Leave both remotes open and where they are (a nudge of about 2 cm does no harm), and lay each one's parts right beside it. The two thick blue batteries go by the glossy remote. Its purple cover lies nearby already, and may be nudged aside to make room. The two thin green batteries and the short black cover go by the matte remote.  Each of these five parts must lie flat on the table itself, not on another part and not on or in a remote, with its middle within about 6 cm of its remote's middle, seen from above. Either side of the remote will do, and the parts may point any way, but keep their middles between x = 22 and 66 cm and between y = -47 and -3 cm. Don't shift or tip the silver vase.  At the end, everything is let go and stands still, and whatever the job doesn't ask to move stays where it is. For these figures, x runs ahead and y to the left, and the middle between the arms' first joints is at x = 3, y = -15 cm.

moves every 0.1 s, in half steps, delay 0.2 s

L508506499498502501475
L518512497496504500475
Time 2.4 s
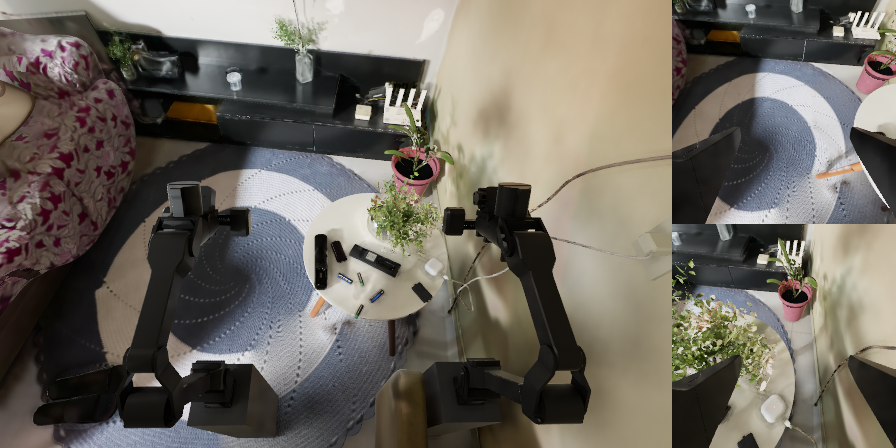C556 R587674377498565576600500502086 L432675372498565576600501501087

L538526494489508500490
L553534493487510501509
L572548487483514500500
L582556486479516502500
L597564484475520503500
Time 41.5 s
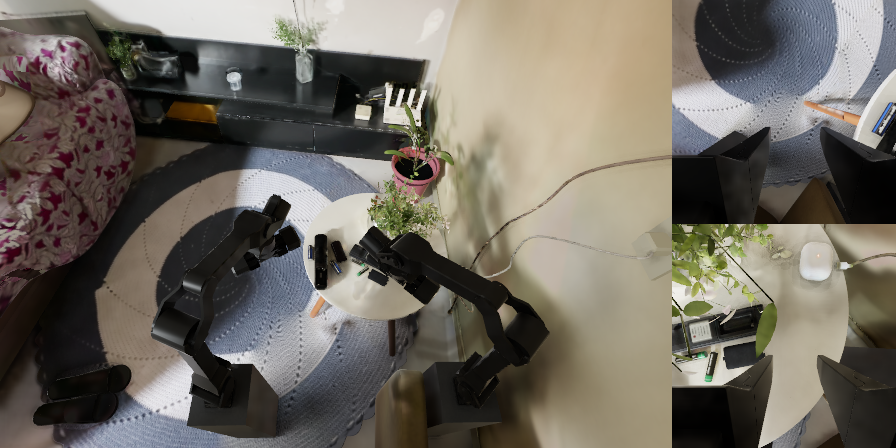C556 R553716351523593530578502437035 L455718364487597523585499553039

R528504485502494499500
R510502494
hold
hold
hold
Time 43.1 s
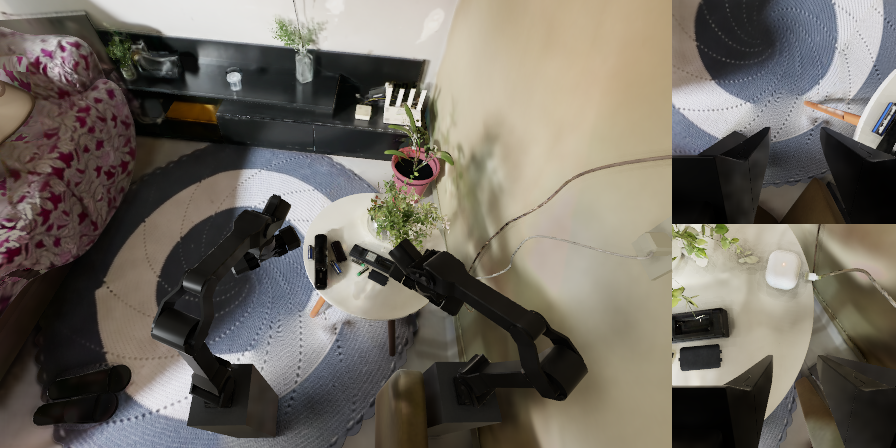C556 R564717345521592533582501443035 L455718364487597523585499553039

done
